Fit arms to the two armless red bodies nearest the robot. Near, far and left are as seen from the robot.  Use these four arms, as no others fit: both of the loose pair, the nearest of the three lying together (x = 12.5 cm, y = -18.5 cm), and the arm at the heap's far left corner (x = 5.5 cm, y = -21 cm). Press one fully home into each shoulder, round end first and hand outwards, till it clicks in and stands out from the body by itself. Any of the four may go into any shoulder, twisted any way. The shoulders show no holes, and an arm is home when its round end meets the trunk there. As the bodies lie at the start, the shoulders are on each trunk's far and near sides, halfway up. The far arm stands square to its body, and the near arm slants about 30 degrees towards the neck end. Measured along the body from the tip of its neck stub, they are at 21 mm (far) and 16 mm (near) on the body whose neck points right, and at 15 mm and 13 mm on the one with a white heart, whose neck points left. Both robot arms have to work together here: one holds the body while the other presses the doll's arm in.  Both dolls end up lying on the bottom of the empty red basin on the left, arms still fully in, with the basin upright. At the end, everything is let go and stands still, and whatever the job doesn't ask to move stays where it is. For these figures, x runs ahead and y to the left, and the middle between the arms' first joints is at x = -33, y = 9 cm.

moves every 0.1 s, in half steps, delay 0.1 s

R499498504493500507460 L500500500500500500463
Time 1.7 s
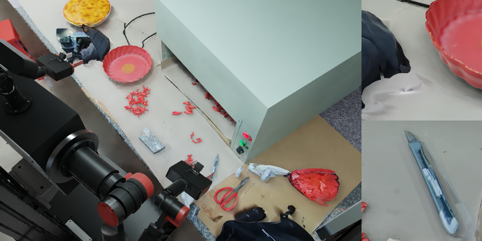C557 R521779374550562561578499437070e457759270 L375774514559533574578500438070e288765405

R497500504483500513460 L500498498500500500463
R497496506481500515466 L500498498500500500472
R499496508483500515478 L500500500500500500484
R499496508485500514491 L500500498500500500495
R499496506486500512500
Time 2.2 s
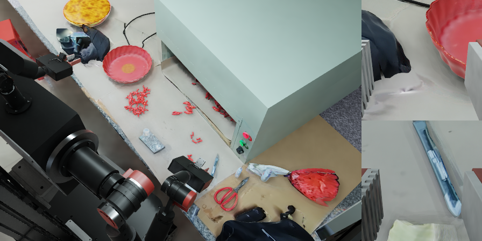C557 R521778375542575551578500437030e472768287 L375774514559534574578500438036e288765405

R499498504486500510500 Le491498506
R499498504488500508500 Le488498508
R499498506488500510500
R500500502493500507500
R500500502493500505500
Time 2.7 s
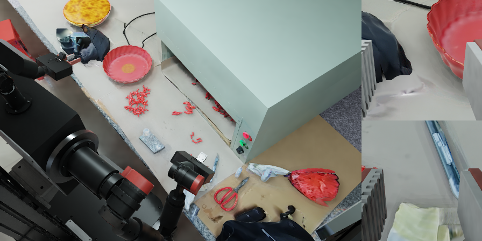C557 R520777376534584543578500438028e485770304 L375773515558533574578500438035e287765406

R498500502490502508500
R499498504488502510500
R497500504488500510500
R497500504491500506500
R499500504491500506500 Le488498508
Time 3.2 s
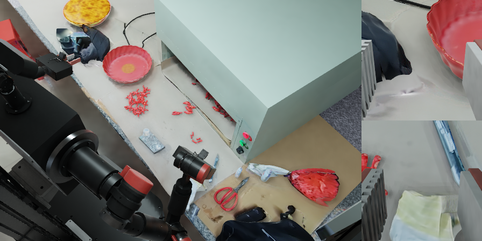C557 R520776377529589535578500438028e492769314 L375773515558533574579500438035e287765406

R499500504490500508500 Le488498510
R497498504488500510500
R498500502491500506500
R500500500488456490500
R500502498478412476500
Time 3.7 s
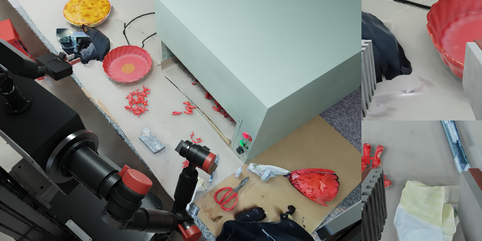C557 R519776378523593528582497443028e499766322 L375773515558533574578500438035e285765407

R503502496475402471500
R500502498477402472500e561464454
R500504498477400472500e559462455
R503504496475400471500
R503502496487446483500 Le490498508
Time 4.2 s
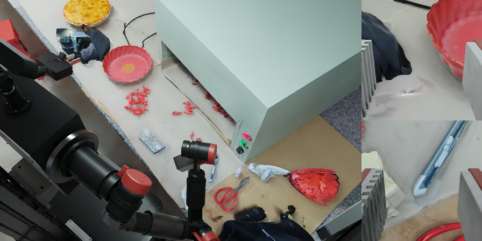C557 R519776378522593528588469535028e512758312 L375773515558533574579500438035e285765407

R503502496496490497500 Le490498508
hold
hold
hold
hold
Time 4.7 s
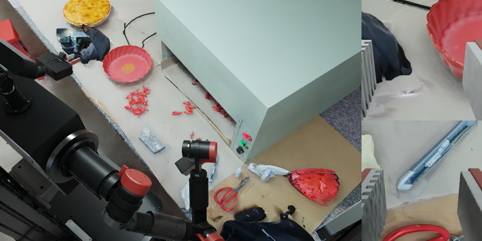C557 R519776378522593528581466549028e515756310 L375773515558533574578500438035e284765408

R499502506e499502504
R502502521502498502500e497504516
R505504541503494505500e495506530
R505506562503490507500e492506545
R504506580503486509500e491506561
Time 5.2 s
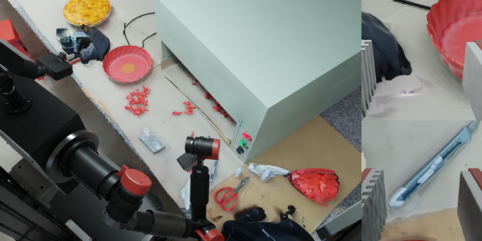C557 R520776384519594529580468551028e514757315 L375773515558533574579500438035e284765408

R502510594503484509500e487504573
R500512606503480509500e484502582
R494516615501476508500e480496592
R485520619497472506500e475490597
R475522619495468503500e470484600
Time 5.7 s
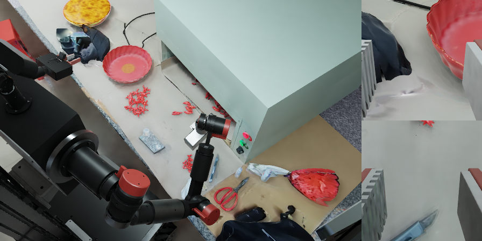C557 R521779407507594532573473563028e511757333 L375773515558533574579500438035e284765408

R467524618494466499500e467478598
R460526613492462497500e463472595
R453526603491460494500e459466592
R447526592489460492500e457462586
R445524580488458490500e456460580
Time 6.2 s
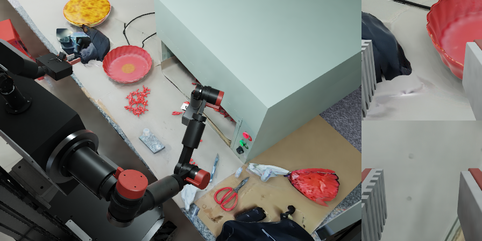C557 R511787440499597526544477587028e501750360 L375773515558533574579500438035e284765408

R447522568486458487500e455458571
R452522554486462485500e457460561
R456518543488464486500e459464550
R464516532488468486500e462468540
R472512521490474488500e470474531
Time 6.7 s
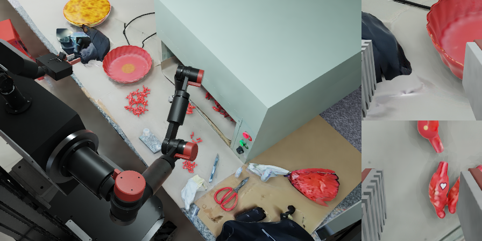C557 R499793455503599514507486599028e490740377 L375773515558533574579500438035e284765408

R480508513494482491500e478482521
R488504508497490495500e486490512
R495502503e495494505
hold
hold
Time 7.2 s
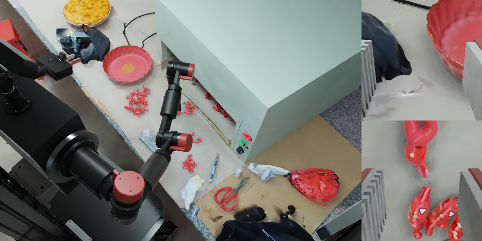C557 R495794457508599510495490599028e486736381 L375773515558533574579500438035e284765408

hold
hold
L513502498500504498500e503502505
L555506487499512494500e513512517
L609512470498522487500e529522533
L655508452499532482500e544530548
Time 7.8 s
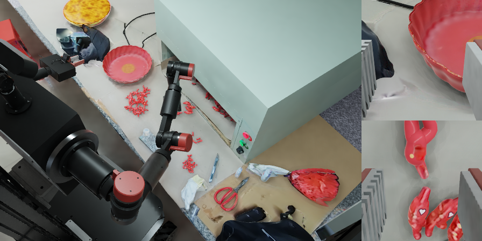C557 R495794457508599510495490599028e486736381 L383775512564532570574498433035e286766411

L687502431502542478500e556532561
L705492408504548476500e566532573
L709482386506552477500e575528580
L698474368508554477500e580520585
L677472357510554479500e582510588
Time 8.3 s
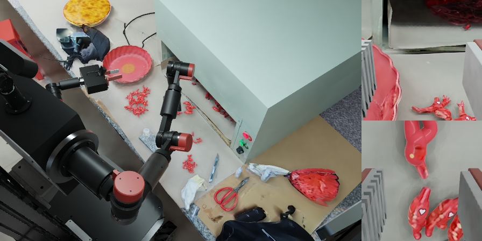C557 R495794457508599510495490599028e486736381 L434775488592516537539489408035e302773429

L651478358513552482500e580502585
L621484367513546486500e575494580
L589492384514540490500e567488569
L563498407516534493500e555486556
L542502436511524496500e541486544
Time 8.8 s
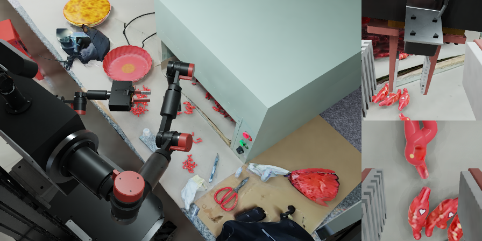C557 R495794457508599510495490599028e486736381 L467772453600502495495496400035e320773448

L523502463507512497500e524492525
L508500487e508496510
hold
hold
hold
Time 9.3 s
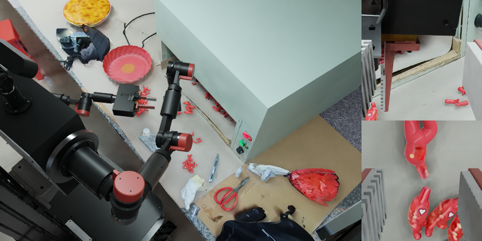C557 R495794457508599510495490599028e486736381 L471773447599501487487501401035e326772453

hold
R502508500500500500490 L500500500506500499500
R504516501500500500490 L500500500514500498500
R502514498498500500495 L500500500510500500500
R502514498
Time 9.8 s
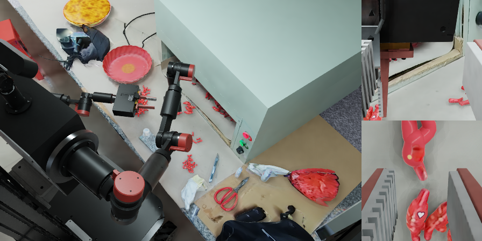C557 R495796458508599511495490599019e486736381 L471773447599501487487505401035e326772453

R502516500
R504514501
R504512499500500502500
R502512498e486504502
R502510500e484504501
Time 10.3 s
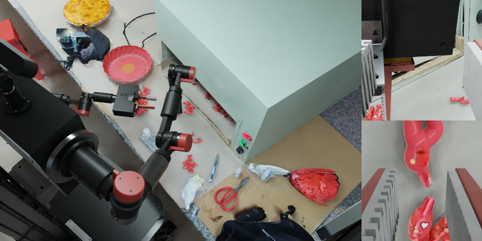C557 R497800457508599510495491599018e485736381 L471773447599501487487506401035e326772453

R498510500
R500508500
R502508500
R502508500
R502506500
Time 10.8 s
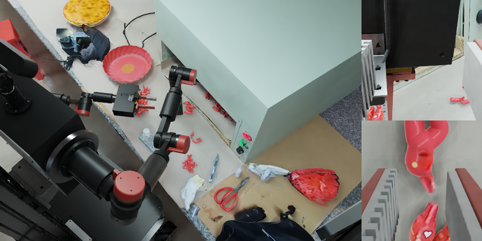C557 R497802457507599509495491599018e484737381 L471773447599501487487506401035e326772453

R500506500
R500506498
R502506498498502500500
R502506500e489496504
R500504502e487500502
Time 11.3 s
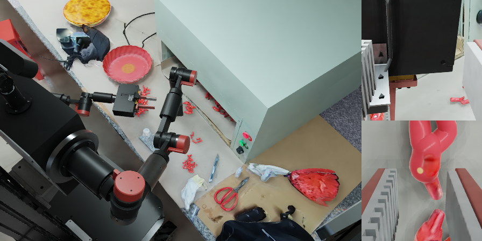C557 R497804457507599509496492600018e483737381 L471773447599501487487506401035e326772453

R498504502
R500506500
R500506500
R500506500
R502506500
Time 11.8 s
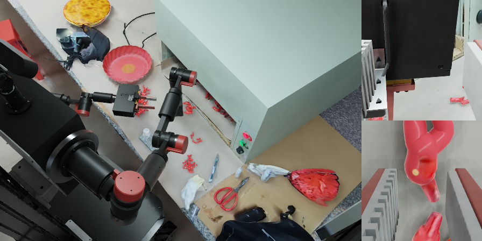C557 R497805458507599509496492600018e482737382 L471773447599501487487506401035e326772453

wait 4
R498502500
R498504500
R498506500
R500506500
R500506500
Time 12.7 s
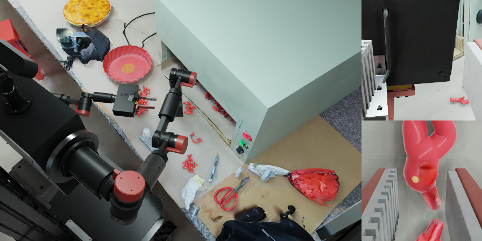C557 R497806458507599509496492600018e482737382 L471773447599501487487506401035e326772453

R500506502
R500506502
R500504500
R500504500
R500506500
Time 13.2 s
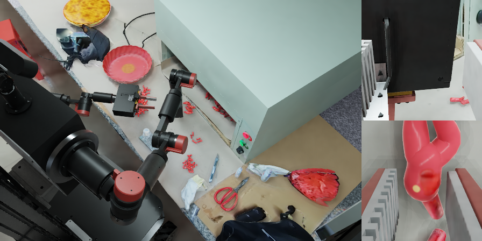C557 R497808458507599509496492600018e482737382 L471773447599501487487506401035e326772453

R500506500
R500506500
R500506500
R500506500e487502502
R500506502e487500502
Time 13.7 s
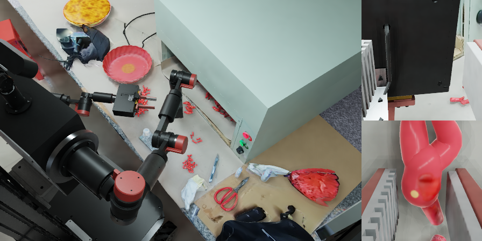C557 R497809458507599509496492600018e482737382 L471773447599501487487506401035e326772453

R498506500
R500504500
R500506500
R500500500
R500500500
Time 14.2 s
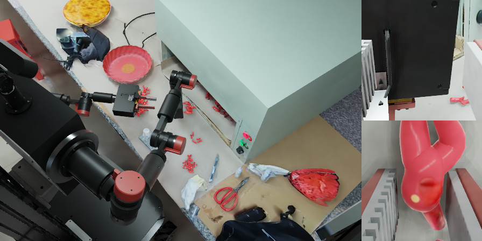C557 R497810458507599508496492600018e480737382 L471773447599501487487506401035e326772453

R500502498
R500498498
R500496498
hold
R498500500500500500495
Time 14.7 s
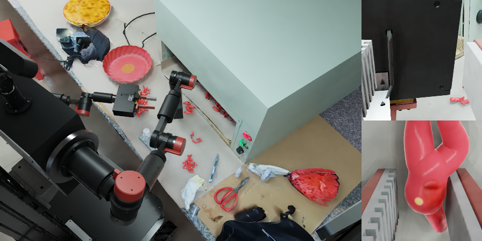C557 R497810457507599509495492600018e480737382 L471773447599501487487506401034e326772453

R498500500500500500495
R500500500500500500492
R500500500500500500493
R500500500500500500494
R500500500500500500495
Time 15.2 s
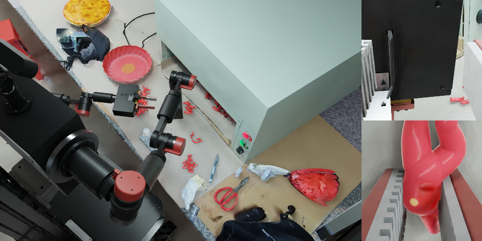C557 R497810457507599508495492600012e480737382 L471773447599501487487506401034e326772453

R500500500500500500495
R500500500500500500505
hold
hold
hold
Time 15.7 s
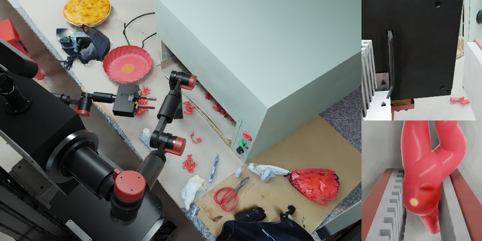C557 R497810457507599508495492600012e480738381 L471773447599501487487506401034e326772453

R498488498
R498474498
R497448485500502500500
R493428472500504500500
R492422454502508498500
R490422439502510498500
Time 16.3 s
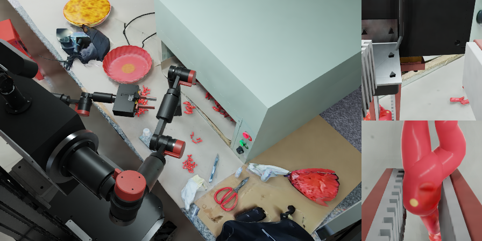C557 R495797453507599509497491600012e479740380 L471773447599501487487506401034e326772453

R481432446502506500500
R474440461502504500500
R462450483e472496509
R453456502e464484520
R448456507
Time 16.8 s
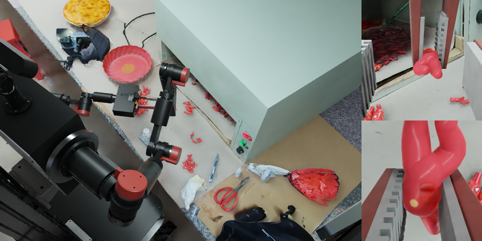C557 R489781443509599510502490599012e476744377 L471773447599501487487506401034e326772453

R452454508
R462464506
R473476505
R485488503
R496496501
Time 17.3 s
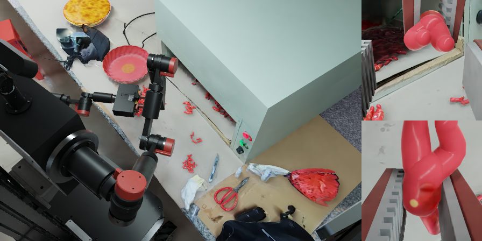C557 R479772445508599510502490599012e470740381 L471773447599501487487506401034e326772453

hold
hold
L502498498502502500492
L507498497502504500492
L509498495504504501495
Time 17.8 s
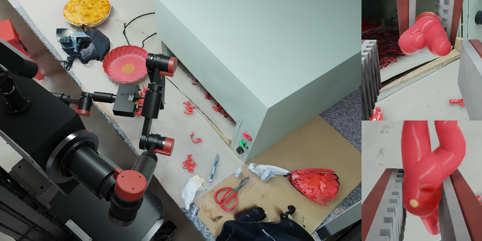C557 R479772445508599510502490599012e470740382 L472772446599501486486507401030e326771454

L509498497
L509496497
L507498495502502502500
L507498495504504503500
L509498497
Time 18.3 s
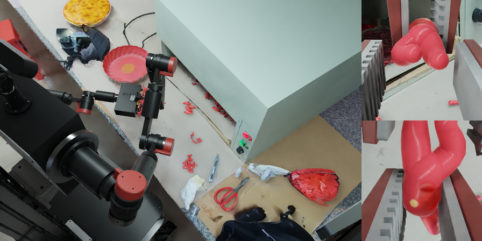C557 R479772445508599510502490599012e470740382 L474772445599502484484510402027e328770456

L504498499
hold
hold
hold
L500500500500502500495
L500500500500502500495
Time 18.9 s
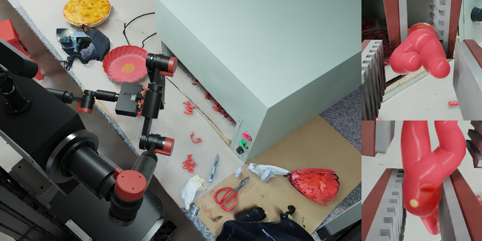C557 R479772445508599510502490599012e470740382 L474772445599503483483510402026e329770458

L500498500500500500491
L500500500500500500491
L500500500500500500491
L500500500500500500491
L500500500500500500495
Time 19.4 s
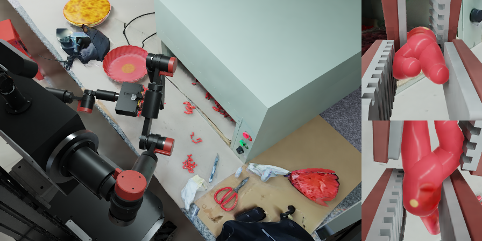C557 R479772445508599510502490599012e470740382 L475771445598503483483510402018e329770458

L500500500500500500495
L500500500500500500495
L500500500500500500505
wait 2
R500500500500500500514
R500500500500500500513
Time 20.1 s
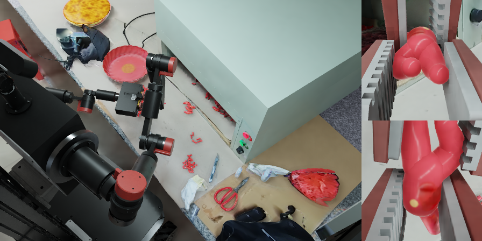C557 R479772445508599510502490599015e470740382 L475771445598503483483510402018e329770458

R500500500500500500507
hold
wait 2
R500482498
R499466496
R514454490
